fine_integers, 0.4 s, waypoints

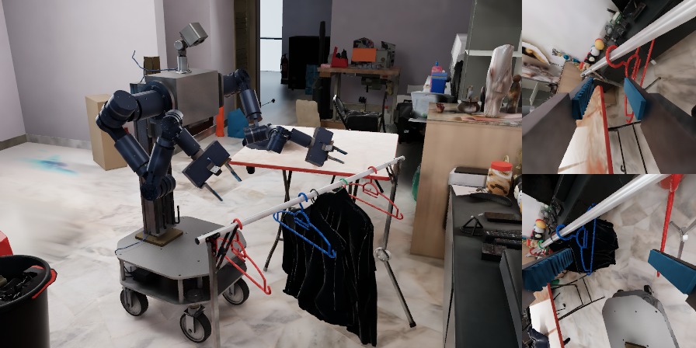R 517 -323 464, 55 32 -77, -31 -78 -55, 92. L 715 293 439, 72 53 -44, -2 -61 -79, 38. Base. Head 17 54. Camera 1379 -1582 1073, -47 81 -34, 87 50 0
51739,-32279,46365,-24960,6344,-6598,9194,71494,29307,43886,-20940,4598,-8838,3786,0,0,0,2959,9379

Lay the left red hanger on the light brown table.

51742,-32288,46357,-24964,6318,-6597,9157,70414,36340,31195,-20941,4491,-8591,3897,-1,-1,6,2957,9374
